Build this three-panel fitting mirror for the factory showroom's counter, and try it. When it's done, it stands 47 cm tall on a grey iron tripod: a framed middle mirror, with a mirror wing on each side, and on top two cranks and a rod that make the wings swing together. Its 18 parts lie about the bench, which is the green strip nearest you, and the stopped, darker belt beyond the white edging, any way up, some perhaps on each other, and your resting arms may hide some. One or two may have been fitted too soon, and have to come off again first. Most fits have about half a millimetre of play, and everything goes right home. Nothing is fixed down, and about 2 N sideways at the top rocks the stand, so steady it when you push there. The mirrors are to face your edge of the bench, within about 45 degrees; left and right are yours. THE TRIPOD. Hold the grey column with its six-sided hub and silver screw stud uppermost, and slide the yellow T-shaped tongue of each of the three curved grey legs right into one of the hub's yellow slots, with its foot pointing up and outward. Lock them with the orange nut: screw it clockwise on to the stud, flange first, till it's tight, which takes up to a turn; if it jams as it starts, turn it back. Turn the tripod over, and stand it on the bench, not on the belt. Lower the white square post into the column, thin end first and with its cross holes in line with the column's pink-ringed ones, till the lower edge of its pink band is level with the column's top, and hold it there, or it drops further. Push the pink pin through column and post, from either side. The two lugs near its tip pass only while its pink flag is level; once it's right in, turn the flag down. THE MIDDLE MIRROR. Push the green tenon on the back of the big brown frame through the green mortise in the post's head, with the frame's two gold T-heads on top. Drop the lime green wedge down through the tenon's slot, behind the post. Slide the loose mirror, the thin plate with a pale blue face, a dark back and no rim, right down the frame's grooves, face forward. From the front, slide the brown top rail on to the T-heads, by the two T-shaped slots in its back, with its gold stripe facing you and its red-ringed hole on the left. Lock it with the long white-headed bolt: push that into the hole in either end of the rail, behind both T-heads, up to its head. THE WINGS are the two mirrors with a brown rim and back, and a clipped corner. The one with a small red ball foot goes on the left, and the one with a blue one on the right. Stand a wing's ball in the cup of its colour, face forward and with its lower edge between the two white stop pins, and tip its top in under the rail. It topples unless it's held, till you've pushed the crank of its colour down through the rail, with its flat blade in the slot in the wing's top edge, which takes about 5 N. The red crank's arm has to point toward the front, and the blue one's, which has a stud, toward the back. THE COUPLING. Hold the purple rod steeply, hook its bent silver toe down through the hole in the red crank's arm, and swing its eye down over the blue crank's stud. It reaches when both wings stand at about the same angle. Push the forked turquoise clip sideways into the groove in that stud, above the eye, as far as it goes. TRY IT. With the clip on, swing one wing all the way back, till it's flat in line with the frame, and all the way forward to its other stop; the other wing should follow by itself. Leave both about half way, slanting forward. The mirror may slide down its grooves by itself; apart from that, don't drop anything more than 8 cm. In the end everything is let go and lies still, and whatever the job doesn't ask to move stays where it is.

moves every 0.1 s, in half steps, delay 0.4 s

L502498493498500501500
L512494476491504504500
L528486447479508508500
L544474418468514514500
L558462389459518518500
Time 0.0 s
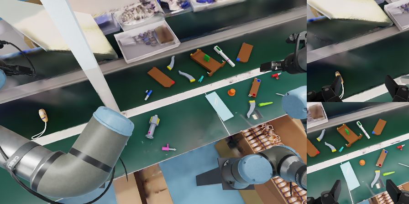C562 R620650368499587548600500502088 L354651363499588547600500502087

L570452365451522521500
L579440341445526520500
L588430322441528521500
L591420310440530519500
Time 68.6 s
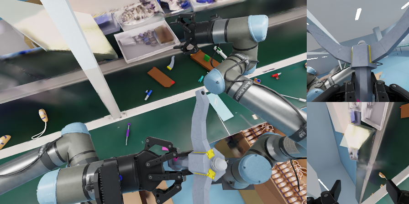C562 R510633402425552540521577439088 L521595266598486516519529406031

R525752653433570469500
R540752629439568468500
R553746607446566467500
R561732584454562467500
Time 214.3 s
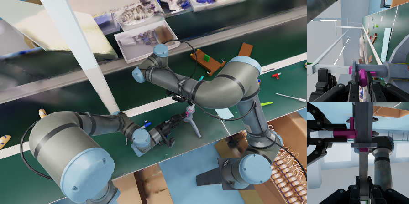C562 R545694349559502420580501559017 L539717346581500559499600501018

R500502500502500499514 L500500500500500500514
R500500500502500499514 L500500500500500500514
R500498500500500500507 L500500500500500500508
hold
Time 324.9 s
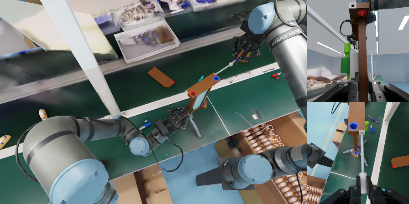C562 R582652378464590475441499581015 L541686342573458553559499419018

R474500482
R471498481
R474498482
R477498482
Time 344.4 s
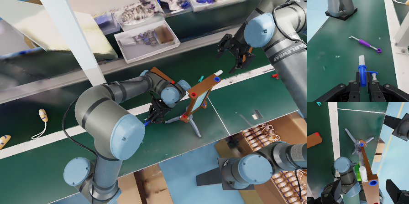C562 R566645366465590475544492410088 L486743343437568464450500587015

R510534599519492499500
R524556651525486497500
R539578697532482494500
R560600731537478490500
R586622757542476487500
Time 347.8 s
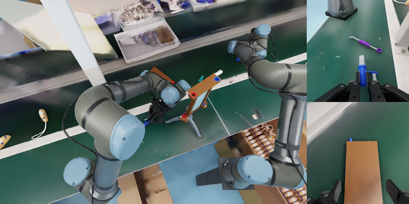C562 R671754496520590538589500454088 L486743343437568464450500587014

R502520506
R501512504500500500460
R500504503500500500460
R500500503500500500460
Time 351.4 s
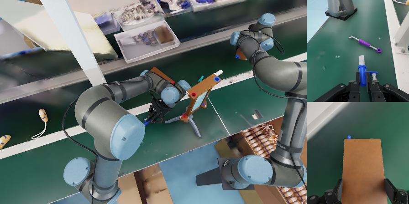C562 R649735476502599517593505464080 L486743343437568464450500587014

R383378278458490528490
R391378272457492526490
R399380267459494525490
R410384271459496525490
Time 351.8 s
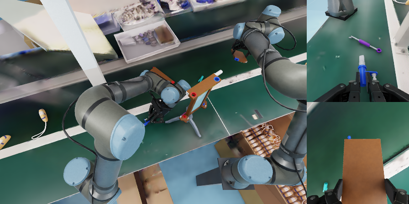C562 R627715442484598492595513470080 L486743343437568464450500587014

R420392278460498524490
R431400293464500522490
R441408310467500519490
R451420331470500517490
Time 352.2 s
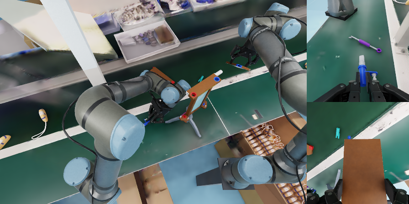C562 R609693401470589467593520470080 L486743343437568464450500587014

R462432357475502513490
R471446382477502509490
R479462414485502506490
R487478448489500505490
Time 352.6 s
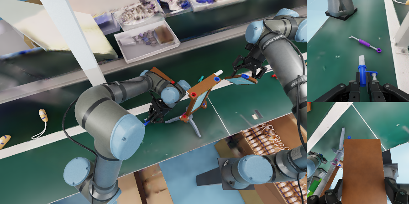C562 R598676366460576449590525465080 L486743343437568464450500587014

R494492478
R498498494
hold
hold
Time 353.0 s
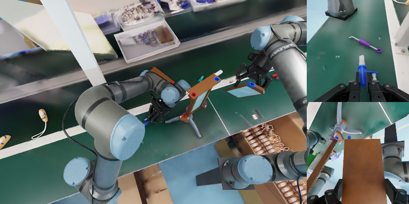C562 R594668348456568442589525462080 L486743343437568464450500587014

hold
R470514502488502504490
R402546502462506513490
R345574501439512518490
R354572497441512514490
R422538498468508506490
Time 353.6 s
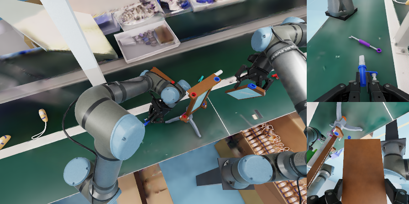C562 R593668348455566440589526461080 L486743343437568464450500587014

R477512499490502503490
hold
hold
hold
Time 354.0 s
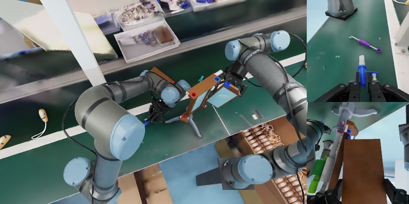C562 R570679347446541426584518449080 L486743343437568464450500587014

hold
L511490512502498496490
L539460541511496487490
L581408580523492474490
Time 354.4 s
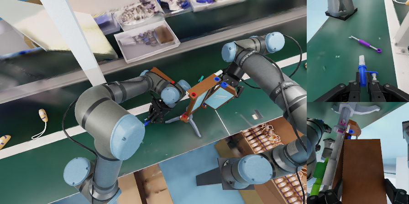C562 R570679347446540426584519449080 L486743343437569464450500587014

L617348613535490460490
L637286630542486449490
L641230630548486440490
L589308578533492461490
L579280564534494458490
L570240548537494453490
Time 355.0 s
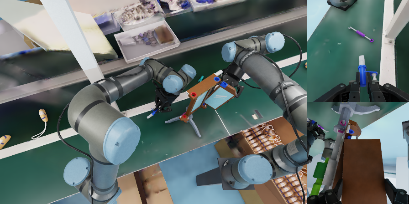C562 R570679348446540426584519449080 L504719360456586475444496583014

L562262544534494458490
L541264515532498459490
L528258497533500461490
L524280495530500463490
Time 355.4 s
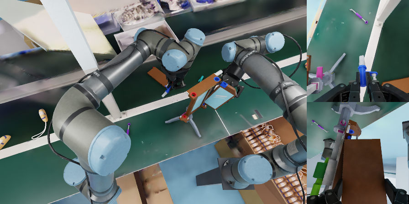C562 R570679348446540426584519449080 L521676375485599496438494578014

L509318481523500471490
L502350476520500476490
L501346474520500476490
L498432484509500489490
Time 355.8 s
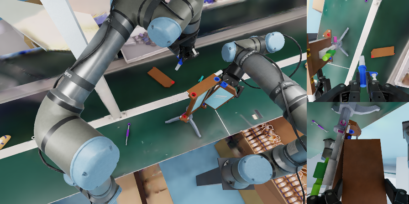C562 R570679348446540426584519449080 L527631376510598517436493576014

L500484497
hold
hold
hold
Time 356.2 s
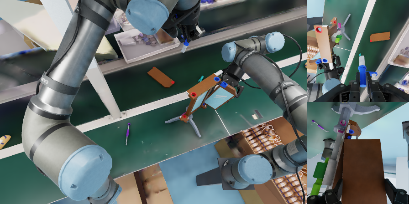C562 R570679348446540426584519449080 L528610373522594526435494576014

L509504499
L532516494505500496490
L565534484507500492490
L592552473509500486490
L605560458510502483490
L610566444510502480490
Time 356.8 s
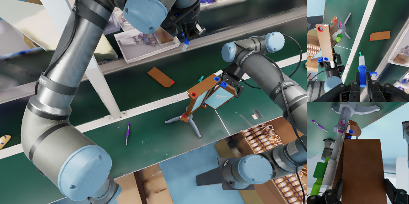C562 R570679348446540426584519449080 L529611373523594527435494576014

L605566433510502480490
L589562432507502480490
L568552438505502484490
L543532457503502490490
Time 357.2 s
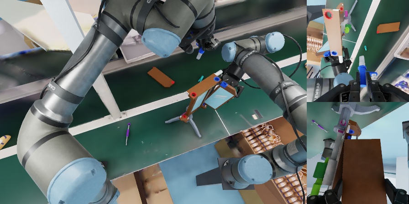C562 R570679348446540426584519449080 L547621366532589532435496576014

L519514479
L504504495
hold
hold
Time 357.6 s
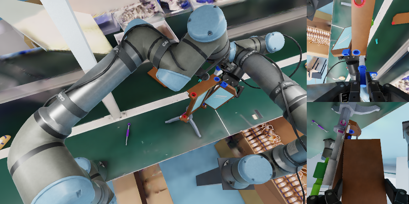C562 R570679348446540426584519449080 L561631356541584535436500577014

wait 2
R499498498502502499490
R499496498
R499504498
R499512498
R500518500
R500516500
